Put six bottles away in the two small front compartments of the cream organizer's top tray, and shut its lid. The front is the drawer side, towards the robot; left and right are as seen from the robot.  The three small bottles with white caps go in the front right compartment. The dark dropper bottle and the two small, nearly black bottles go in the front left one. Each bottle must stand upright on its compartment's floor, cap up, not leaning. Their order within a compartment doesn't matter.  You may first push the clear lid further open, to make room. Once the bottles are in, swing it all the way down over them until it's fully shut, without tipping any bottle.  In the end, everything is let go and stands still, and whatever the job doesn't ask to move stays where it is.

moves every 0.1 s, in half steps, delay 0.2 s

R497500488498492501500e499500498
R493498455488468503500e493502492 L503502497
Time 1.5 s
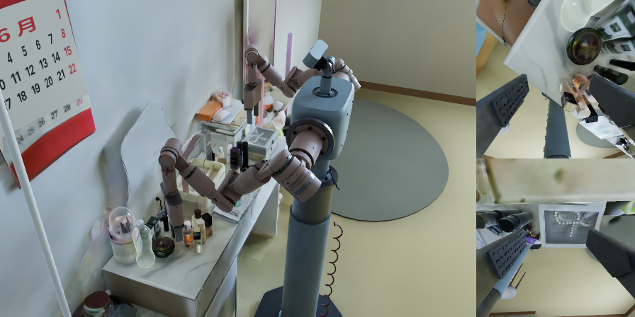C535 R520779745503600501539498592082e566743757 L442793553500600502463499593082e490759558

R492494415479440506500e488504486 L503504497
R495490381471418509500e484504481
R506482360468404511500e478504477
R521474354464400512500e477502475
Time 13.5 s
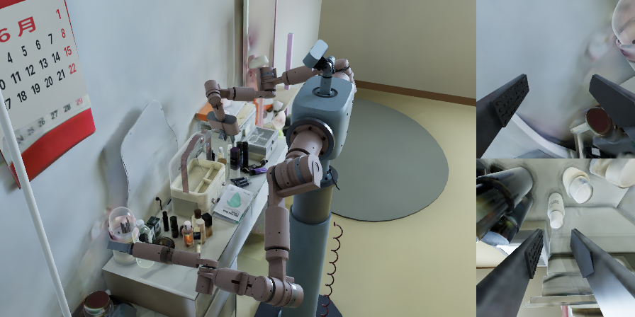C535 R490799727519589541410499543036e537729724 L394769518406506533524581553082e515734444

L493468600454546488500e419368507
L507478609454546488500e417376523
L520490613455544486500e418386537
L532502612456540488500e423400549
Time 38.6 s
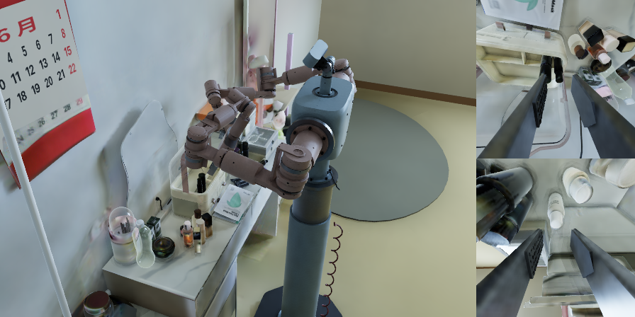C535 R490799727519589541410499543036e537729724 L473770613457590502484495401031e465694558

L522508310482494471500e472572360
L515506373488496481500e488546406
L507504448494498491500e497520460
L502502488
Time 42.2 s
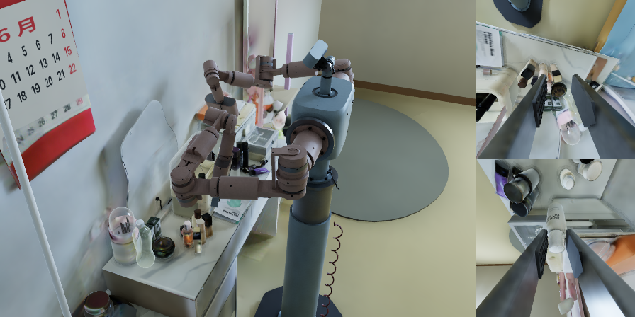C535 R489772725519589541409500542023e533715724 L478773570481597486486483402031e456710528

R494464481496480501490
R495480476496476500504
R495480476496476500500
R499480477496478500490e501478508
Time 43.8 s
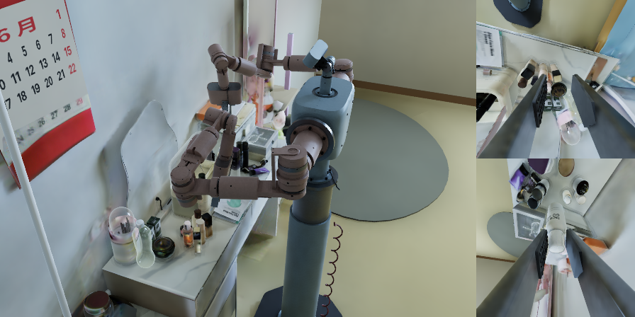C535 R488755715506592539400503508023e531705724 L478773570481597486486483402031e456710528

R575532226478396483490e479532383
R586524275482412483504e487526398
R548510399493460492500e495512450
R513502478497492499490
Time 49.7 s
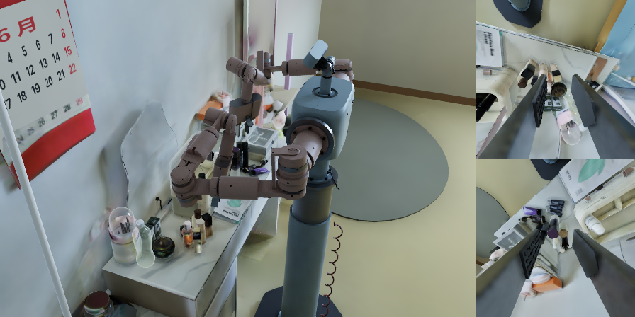C535 R505758675492597522416505446042e530709716 L478773570481597486486483402031e456710528

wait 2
R467512531497512503500e506504526
R400538616495540509500e523514579
R364556708499562513500e540520615
R399548705505554513500e540516598
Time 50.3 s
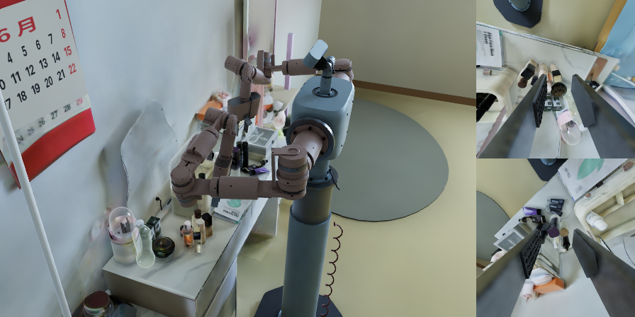C535 R500759680492598520413503452042e531710720 L478773570481597486486483402031e456710528

R461524606504526505500e521506547
R493506526
hold
hold
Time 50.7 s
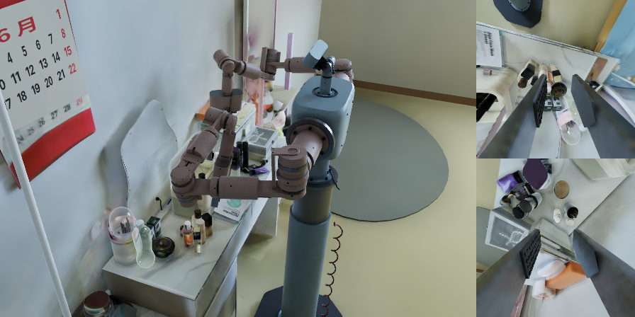C535 R484766710492597524402497478042e537712735 L478773570481597486486483402031e456710528

hold
R489516500503500501500e498506494
R464556506507500501500e494518481
R438602517512498502500e493534466
R427632534520496503500e493544455
R433636549525494503500e493546451
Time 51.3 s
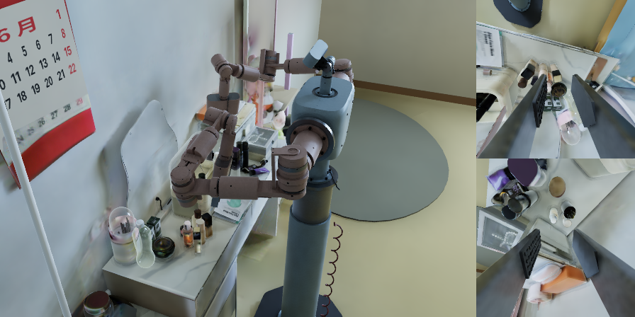C535 R478774711491596526403497478042e536715733 L478773570481597486486483402031e456710528

R449612549525490503500e496540458
R470572534518492501500e497526471
R490530513509496501500e498510486
R499506503
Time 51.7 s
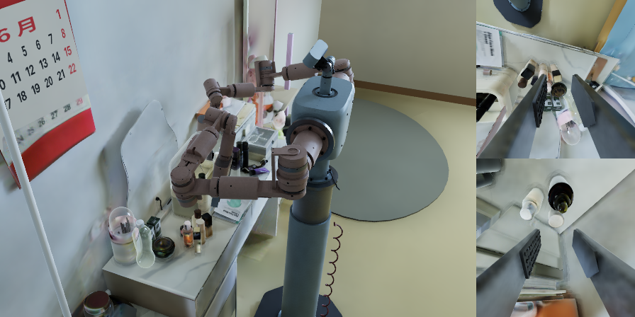C535 R465798720487591540404499472042e535722725 L478773570481597486486483402031e456710528

hold
hold
hold
R502512499
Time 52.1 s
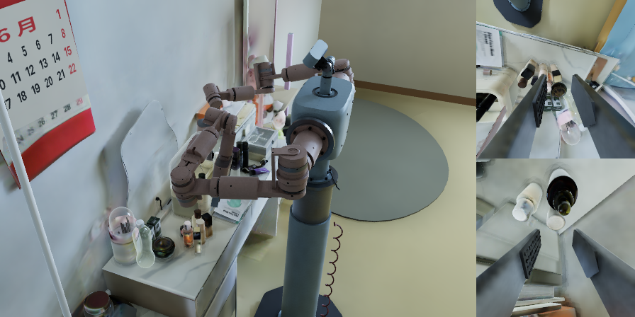C535 R465800721487590543404500471042e535724724 L478773570481597486486483402031e456710528

R502524499
R503530501
R503520501
R503520501
R500524500
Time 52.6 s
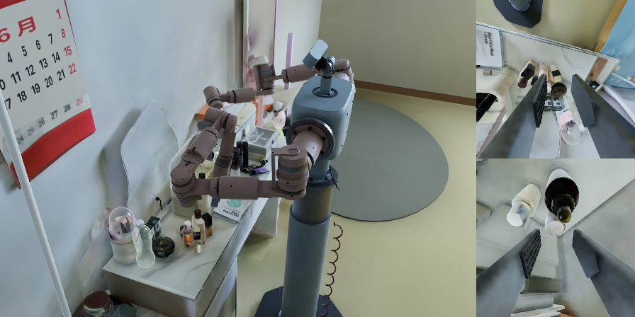C535 R465804721486589543404499471042e535726723 L478773570481597486486483402031e456710528

R502530499
R502520499
R502518499
R500520500
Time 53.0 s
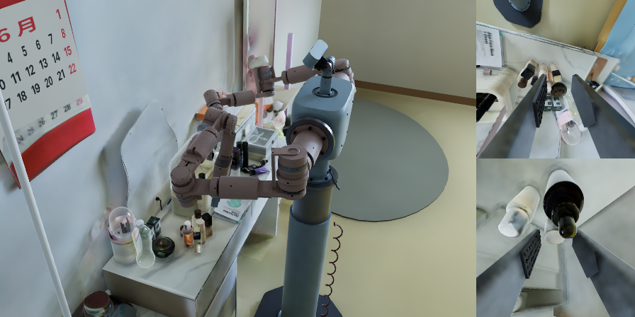C535 R465809721486589543404499471042e536728722 L478773570481597486486483402031e456710528

R500514500499500498481
R501506502499500498481
R500500500500500500492
R500500500500500500493
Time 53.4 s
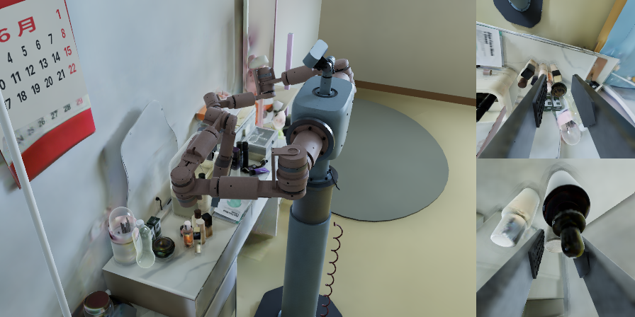C535 R465812721487589543404500471031e536729721 L478773570481597486486483402031e456710528

R500500500500500500493
R500500500500500500493
R501490504
R500480506
R500460504
R498442505
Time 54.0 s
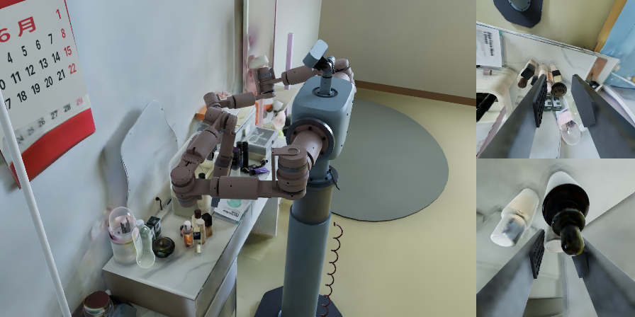C535 R465811721487589543404500471030e536728722 L478773570481597486486483402031e456710528

R497416503
R499398503
R496390501
R496390501
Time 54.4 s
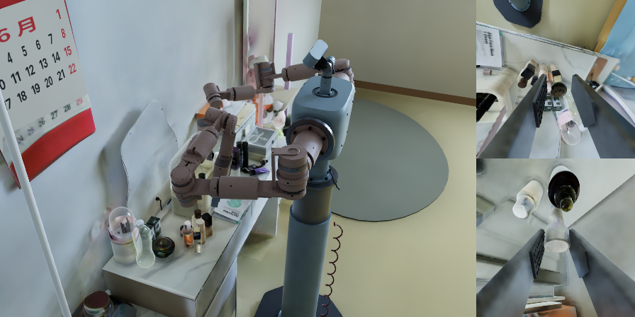C535 R465797722487589543404500471030e535722725 L478773570481597486486483402031e456710528

R499412492496490501490
R505436485492478501490
R512450487491472499504
R519454488493472499500
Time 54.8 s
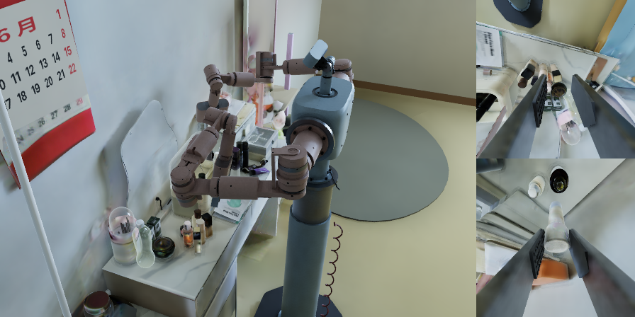C535 R465778721484590540406499465030e534712728 L478773570481597486486483402031e456710528

R523452488493472499490
R528452489495472498490
R533454491497470499504
R537454491497470499500
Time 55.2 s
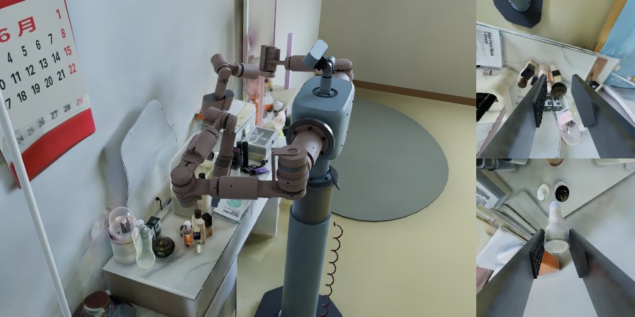C535 R470767717478593530417499444030e538708738 L478773570481597486486483402031e456710528

R523474499497484499490
R505492502
R500498500500500500504
hold
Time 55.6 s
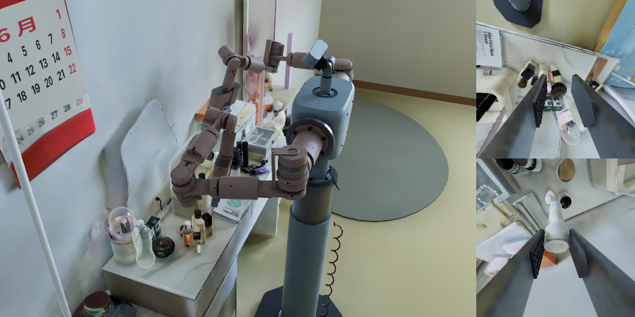C535 R476762716475593526425499434030e540706743 L478773570481597486486483402031e456710528

R500500500500500500490
R526500431499486496490e486498476
R601498297498454486504e457490420
R677498234503430475500e442482372
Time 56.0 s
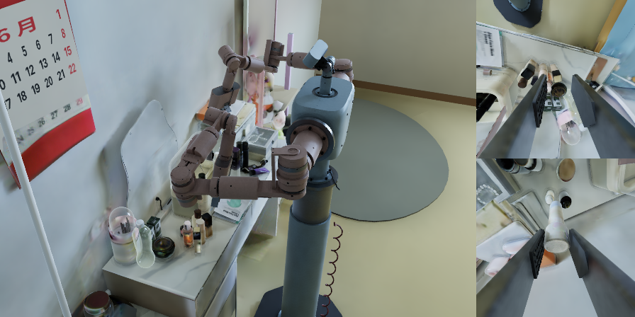C535 R476761714475594525426499433030e539706741 L478773570481597486486483402031e456710528

R666498308509438479490e456484386
R581498422507470491490e481492443
R517498484504492499504
hold
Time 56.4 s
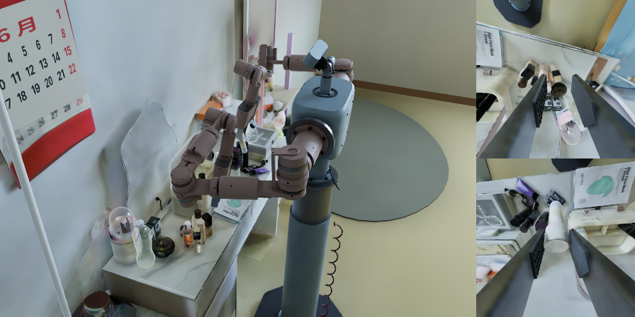C535 R504761674480596518456508411030e532704724 L478773570481597486486483402031e456710528

R500500500500500500490
hold
R484508483497496503504e498504494
R443528439493480509500e494512474
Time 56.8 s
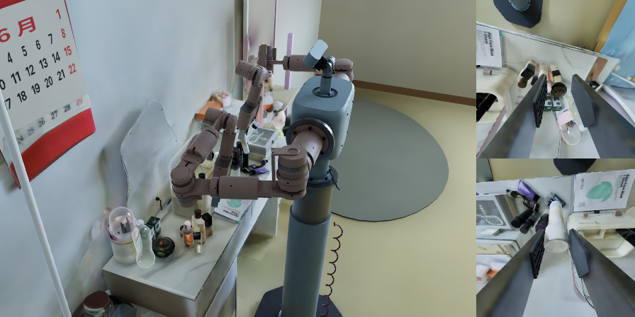C535 R505761673480596519457509410030e531704721 L478773570481597486486483402031e456710528

R399548394492464518490e489522453
R379552376493456525490e489528440
R388542388498458527504e492526443
R426526424499472520500e494516459
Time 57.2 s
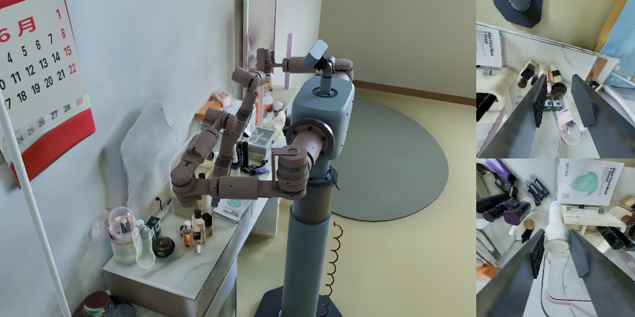C535 R490767659468594511475502403030e530706717 L478773570481597486486483402031e456710528

R471510466501488508490e499508481
R495502493
R500500500500500500504
hold
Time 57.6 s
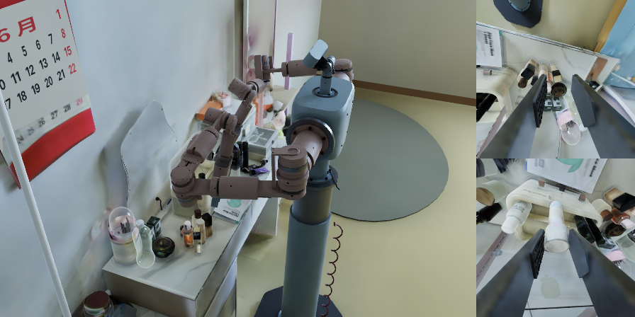C535 R477772646456590504491500400030e529709710 L478773570481597486486483402031e456710528

R500500500500500500490
R488502503501500504490
R477502507502500506504
R472502511503500507500
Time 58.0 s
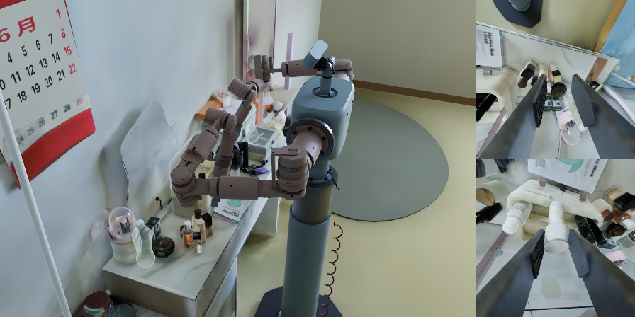C535 R477772646456590504491500400030e529709710 L478773570481597486486483402031e456710528

R471502509501500508490
R481502507502500506490
R491510506501500502504
R496518501
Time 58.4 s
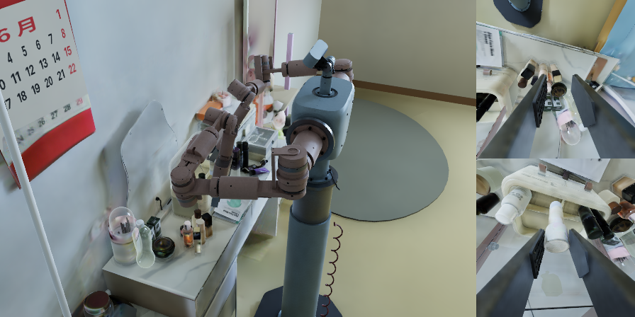C535 R472772647452587505492501400030e529709710 L478773570481597486486483402031e456710528

R497524499499500498490
R496524500
R495526498498500494504
R495526498497500493500
